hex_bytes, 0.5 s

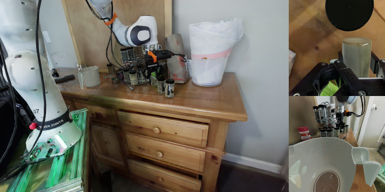R 20 321 786, 0 100 0, -95 0 -33, 44. Camera 364, -5 46 88, 99 11 0

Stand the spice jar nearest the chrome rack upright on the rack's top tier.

92D9B08018038133DCF4B
